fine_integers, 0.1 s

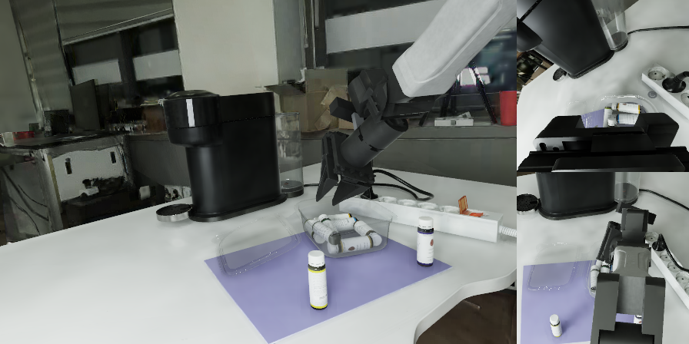R 574 -90 87, 76 11 -64, -20 -90 -40, 34. Camera 71 313 294, 87 -45 -22, -47 -88 -9
57351,-8971,8686,-25587,5069,-11573,3362

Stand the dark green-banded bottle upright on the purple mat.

58656,-9324,8874,-25514,4971,-11901,3379
